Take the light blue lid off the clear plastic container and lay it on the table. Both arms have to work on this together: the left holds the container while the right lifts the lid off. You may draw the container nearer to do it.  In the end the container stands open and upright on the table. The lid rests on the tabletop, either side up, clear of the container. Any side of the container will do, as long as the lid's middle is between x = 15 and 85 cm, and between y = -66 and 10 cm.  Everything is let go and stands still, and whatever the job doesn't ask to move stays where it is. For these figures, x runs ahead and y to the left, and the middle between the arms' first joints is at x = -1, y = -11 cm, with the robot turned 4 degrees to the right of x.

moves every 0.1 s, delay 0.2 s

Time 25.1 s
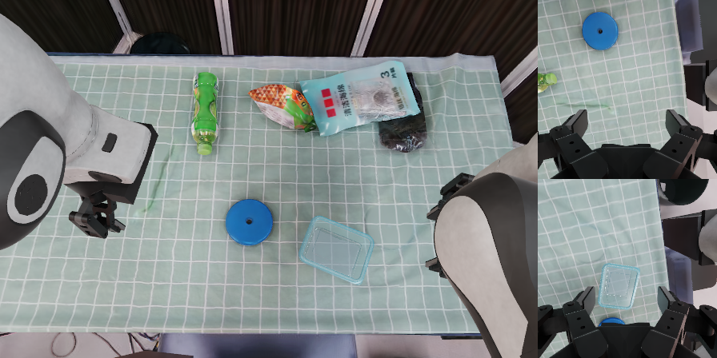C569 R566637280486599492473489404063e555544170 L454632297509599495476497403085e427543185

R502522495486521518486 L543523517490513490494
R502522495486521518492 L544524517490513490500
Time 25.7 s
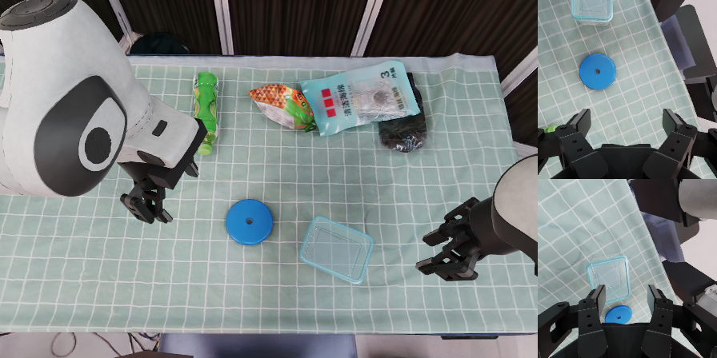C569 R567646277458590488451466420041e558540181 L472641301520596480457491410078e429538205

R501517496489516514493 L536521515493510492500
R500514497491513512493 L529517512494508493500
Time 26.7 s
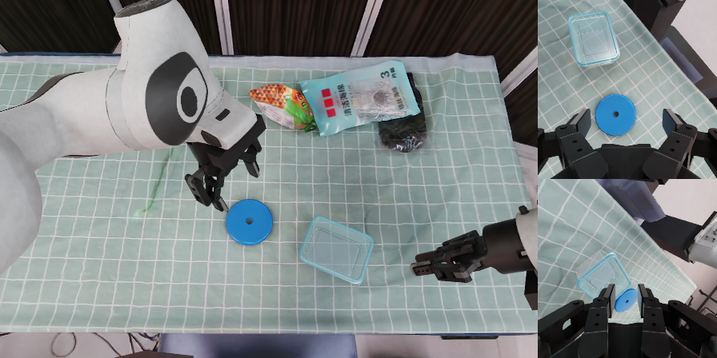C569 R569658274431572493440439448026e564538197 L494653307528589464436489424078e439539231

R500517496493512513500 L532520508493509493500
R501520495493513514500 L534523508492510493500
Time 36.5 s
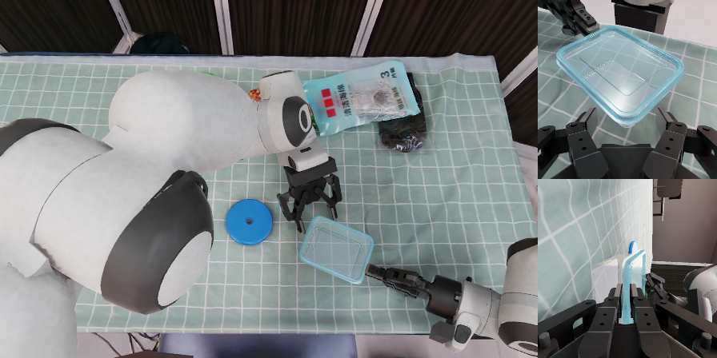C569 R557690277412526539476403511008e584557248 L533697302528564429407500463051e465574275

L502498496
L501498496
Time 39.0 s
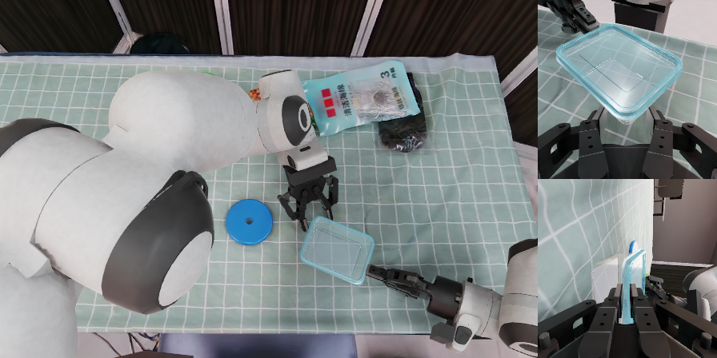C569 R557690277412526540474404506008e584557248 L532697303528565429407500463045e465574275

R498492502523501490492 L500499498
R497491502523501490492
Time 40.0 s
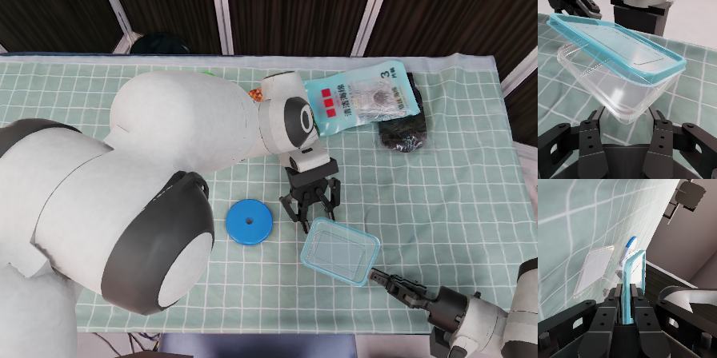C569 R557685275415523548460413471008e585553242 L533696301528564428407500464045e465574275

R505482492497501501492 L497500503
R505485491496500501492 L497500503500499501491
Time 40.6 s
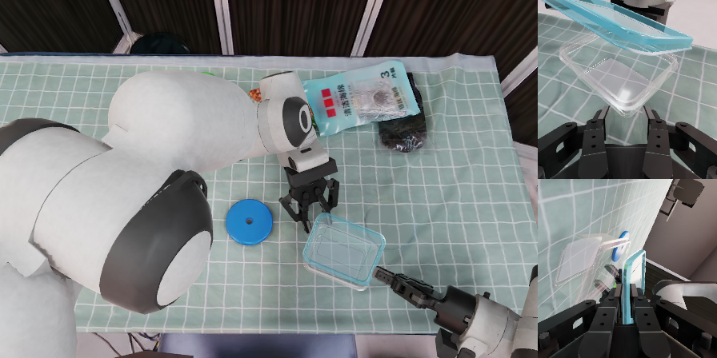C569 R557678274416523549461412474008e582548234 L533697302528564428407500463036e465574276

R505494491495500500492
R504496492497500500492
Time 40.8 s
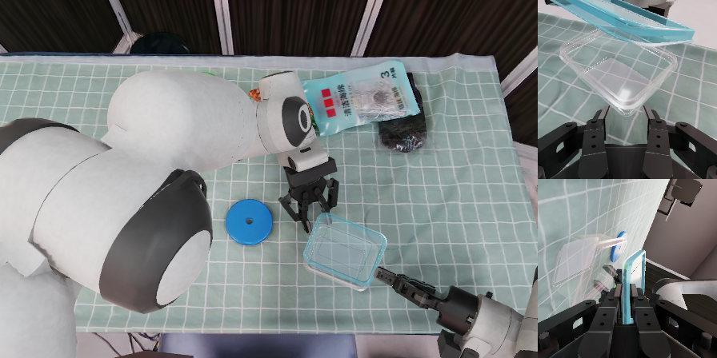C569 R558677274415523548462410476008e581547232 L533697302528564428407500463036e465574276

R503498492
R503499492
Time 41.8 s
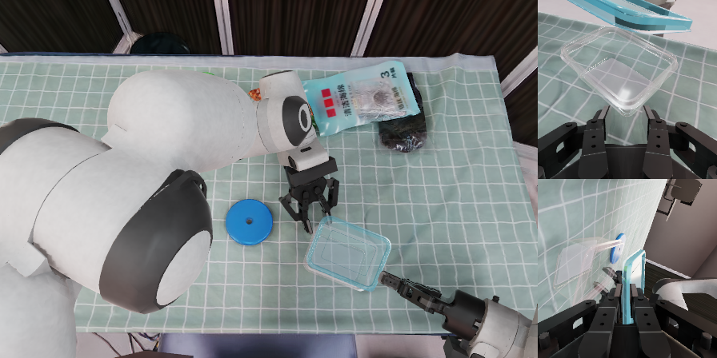C569 R559676272415524548462410479008e581546229 L533696302528564428407500463036e465574275

hold
hold
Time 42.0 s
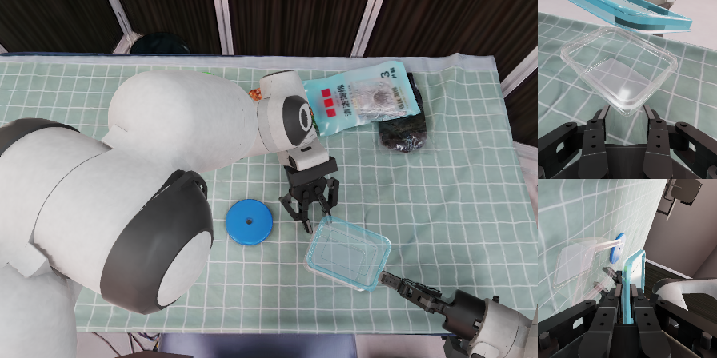C569 R559676272415524548462410479008e581545229 L533696302528564428407499464036e465574275

hold
R509497507497500500492 L497497507500500499525
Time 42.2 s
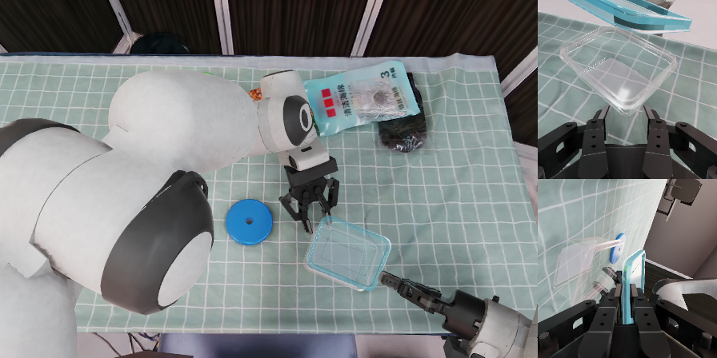C569 R559676272415524548462410479008e581545229 L533696302527564428407499464036e465574275

R520494514495500500492 L494492515500500499525
R531490522493501499492 L493484519500500499540
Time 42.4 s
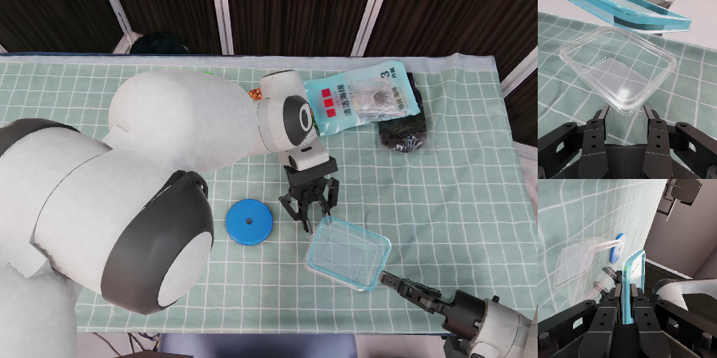C569 R559676272415524548463410480008e580545229 L533696302527564428407499464037e465574275

R540487529492501499492 L492477521500499499536
R537489527493501499492 L494477517500499499525
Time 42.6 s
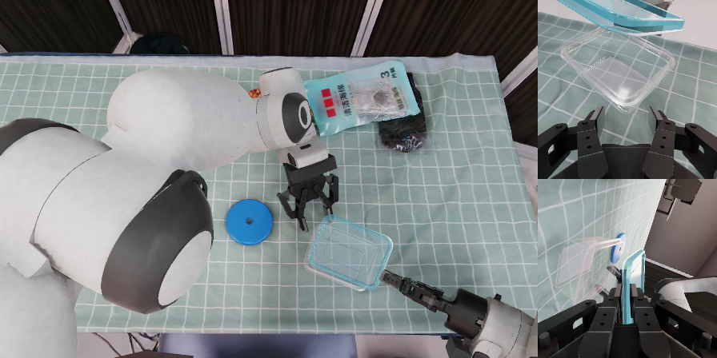C569 R562675274416526547463409483008e580545228 L532695305527564428407499464060e465574276

R538491528493501499492 L494475514500499499514
R538494527492501499492 L494474512
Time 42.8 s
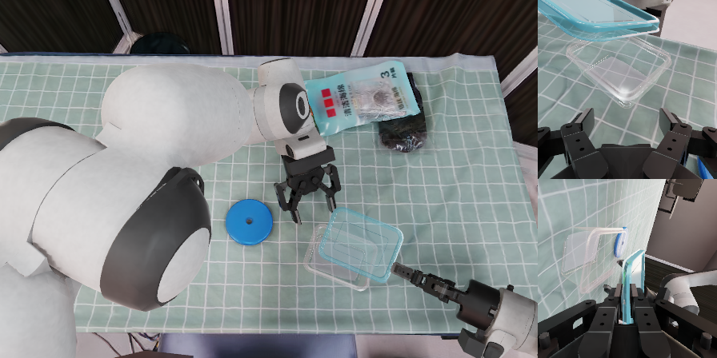C569 R566673277416528547462408487008e580544227 L531692307527564428407499464077e464573276

R539496528492501499492 L495473511
R541501529492501499492 L495475510
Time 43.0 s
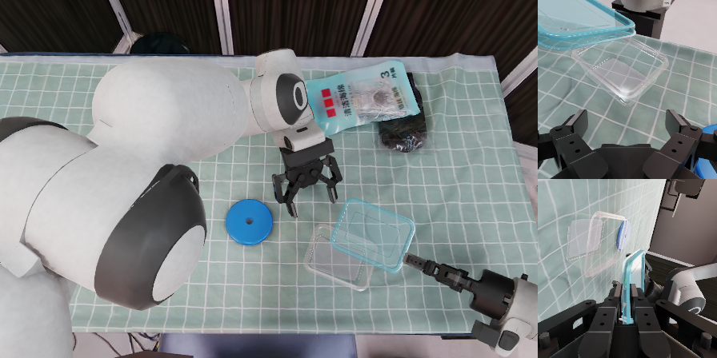C569 R573671282417530547462408491008e579544226 L530688310527564428407499464085e463572276

R542507530492500500492 L495478509
R543512529491500500492 L495480509
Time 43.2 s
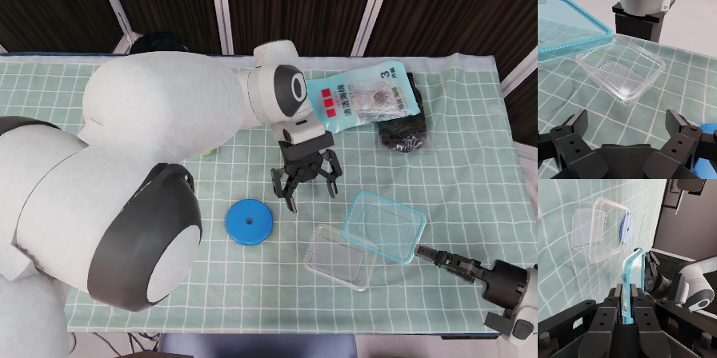C569 R578669286418533547461408496008e579544226 L529684312527564428407499464085e462571275

R533516521493499501492 L496486506
R531526520493499502492 L497492504
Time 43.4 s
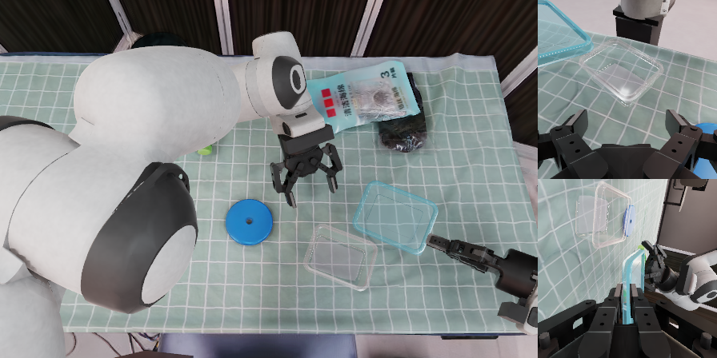C569 R583668289419535548460408499008e580544227 L529682313527564429407499464085e461571275

R529534520492499502492 L498496501
R531538522491499503492 L498498500
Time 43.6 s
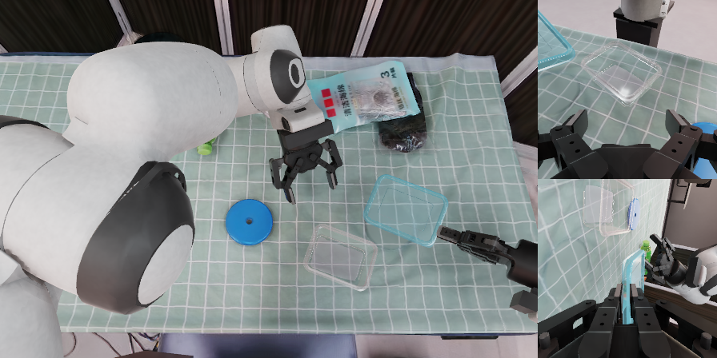C569 R588669292420537547459409502008e581546229 L529680314527564429407499464085e461570275

R528545521491500503492 L498499499
R522550520491500503492 L498499499
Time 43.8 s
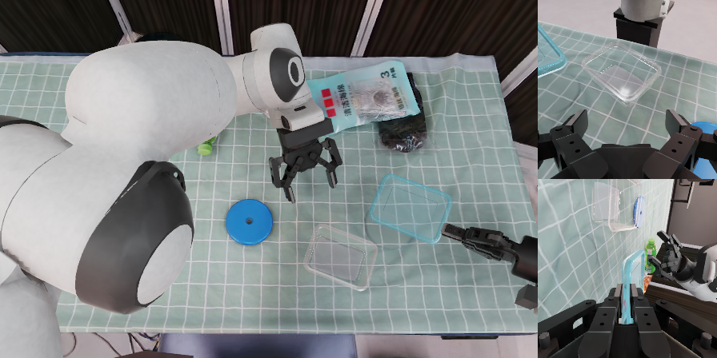C569 R593673294421540546458409508008e583549234 L529679314527564429407499464085e461570275

R516548518492500504492 L499499499
R511546516494501504492
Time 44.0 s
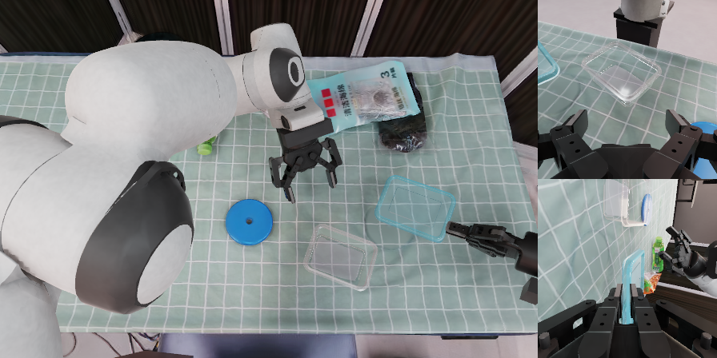C569 R597678296421543543458410512008e586552239 L528679314528564429407499464085e461570275

R508541515496502503492 L500499498
R506536513497503503492 L501499498
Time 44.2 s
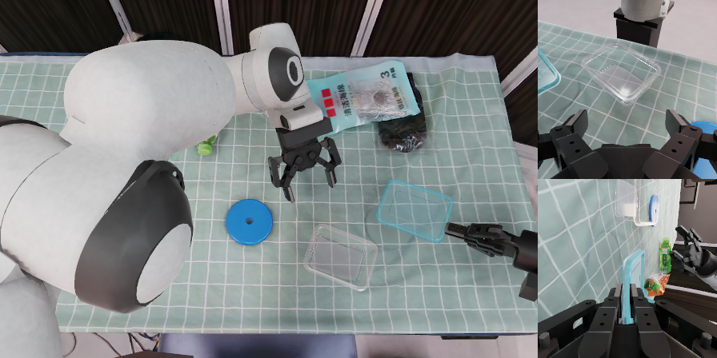C569 R598684297420545540458411516008e588556244 L528679314528564429407499463085e461570275

R506531512498503503492 L501499498
R505527512499503502492 L500500498
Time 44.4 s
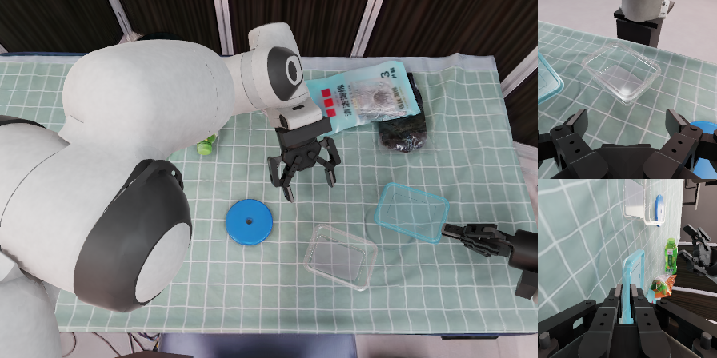C569 R598688297420545539459411518008e589558247 L528679314528564429407500463085e460570275

R505524512500503502492
R504522512501503502492
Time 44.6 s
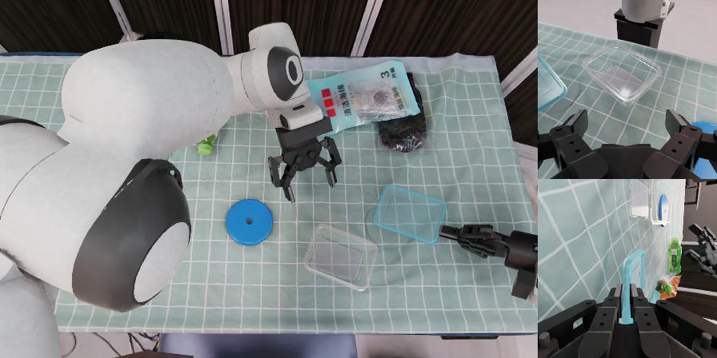C569 R599691297420546539459411520008e590560249 L528679314528564428407500463085e460570275

R503521511502503503492
R503522511502503503492
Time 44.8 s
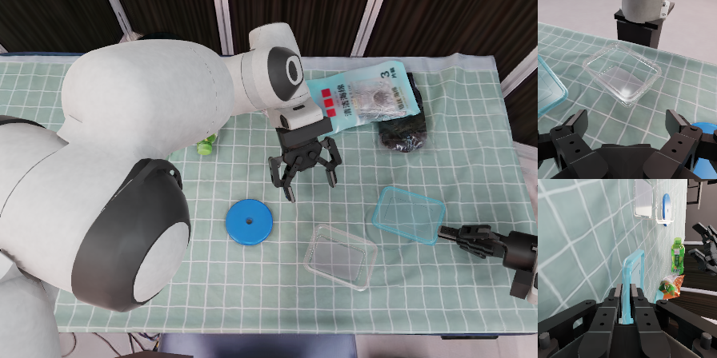C569 R599692297420546538458411521008e590561250 L528679314528564428407500463085e460570275

R504522511502503503492
R504520511502502502492
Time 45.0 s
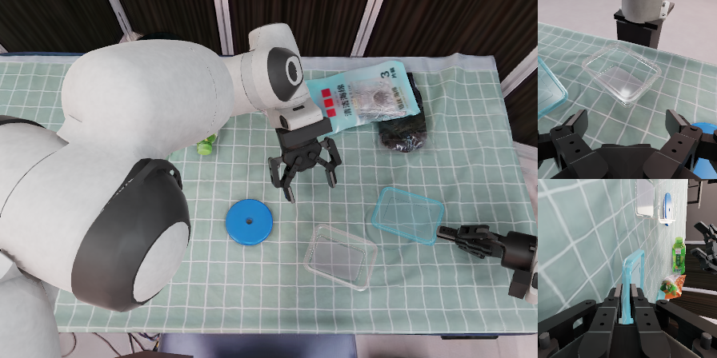C569 R599693297420546539459411521008e590562250 L528679314528564428407500463085e460570275

R504517511503502502492
R503516510503502502492
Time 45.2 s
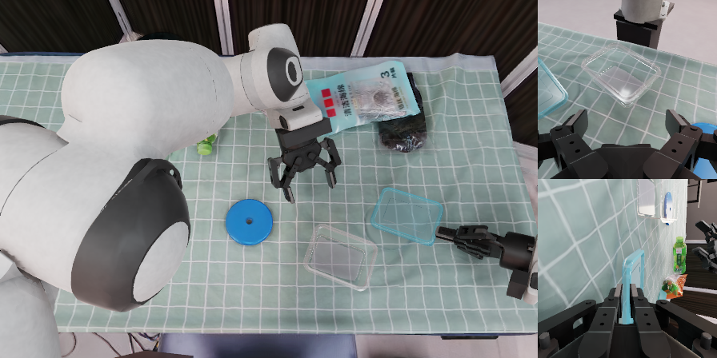C569 R599694297420546539459411522008e591563251 L528679314528564428407500463085e460570275

R503515510503502502492
R503515510503502502492
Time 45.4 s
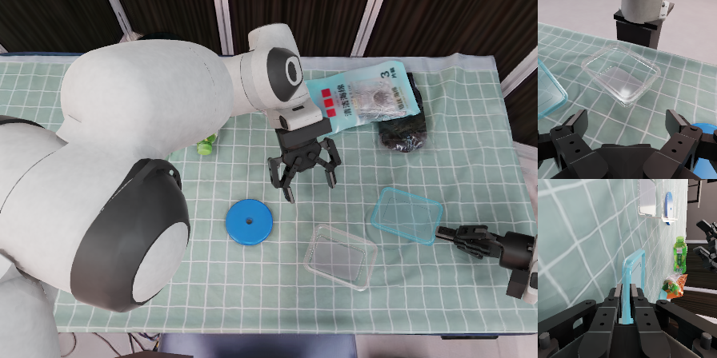C569 R599694298420546539459411522008e591563251 L528679314528564428407500463085e460570275

R503515510503502502492
R502515507502501502492
R501512503
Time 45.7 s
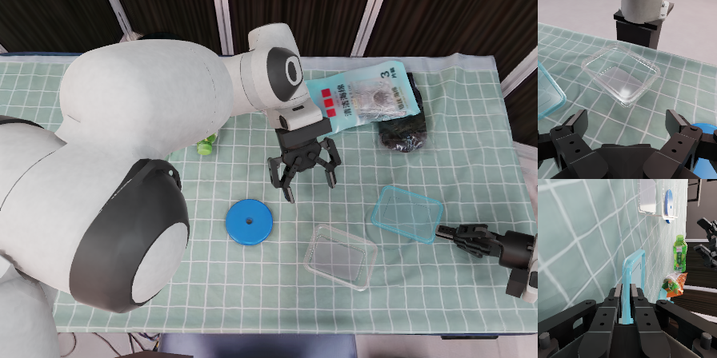C569 R599695299421546540460411521008e592564252 L528679314528564428407500463085e460570275

R500508500
R500504499
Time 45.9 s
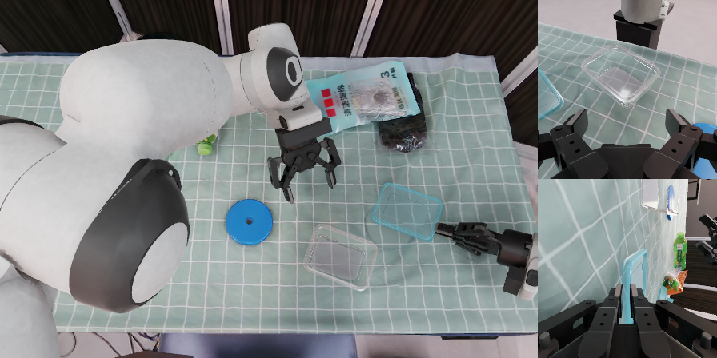C569 R600697300420544541460410520008e593566253 L528679314528564428407500463085e460570275

hold
hold
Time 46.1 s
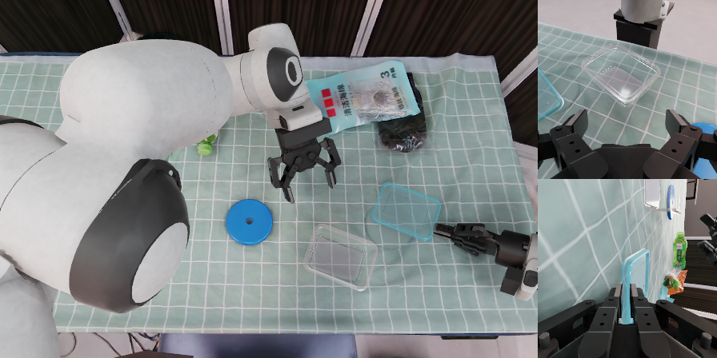C569 R600699300420543541461410520008e594567254 L528679314528564428407500463085e460570275

R499498499
R499498499
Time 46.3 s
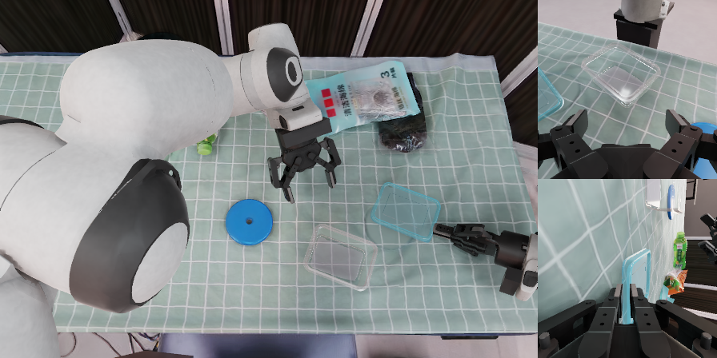C569 R600699300420543541462410520008e594568254 L528679314528564429407500463085e460570275

R499498499
R499498499
R499498499
R499498499
R499498499
R499498499
R500498498500500499514
R501498498500500499512
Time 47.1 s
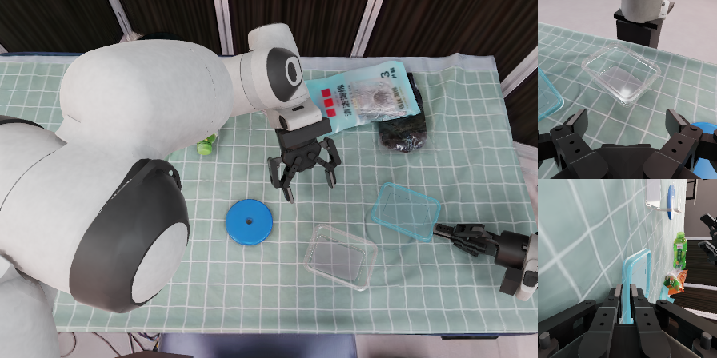C569 R600699300420543541462410520008e594568254 L528679314528564429407500463085e460570275

R507497495500500499516
R512496492500500500506
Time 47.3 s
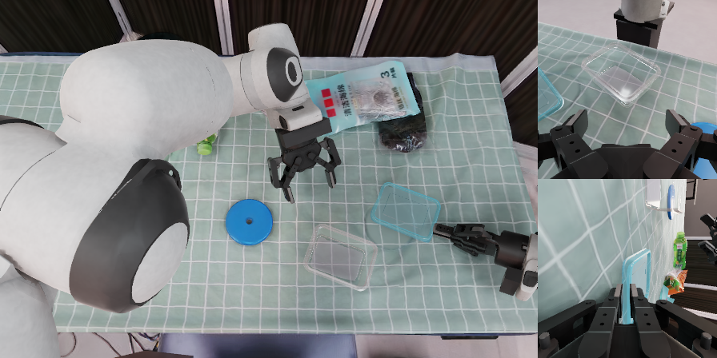C569 R600699300420544541461410520018e594568254 L528679314528564429407500463085e460570275

R519487489500500500509
R524480486500500500506
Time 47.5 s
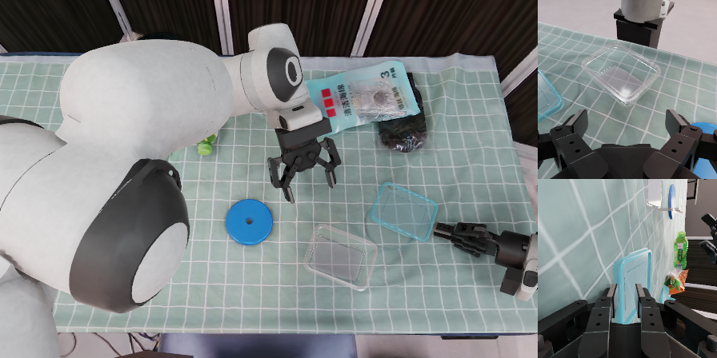C569 R601699300420544541461410520024e594568254 L528679314528564429407500463085e460570275

R527465484500499501505
R527452484
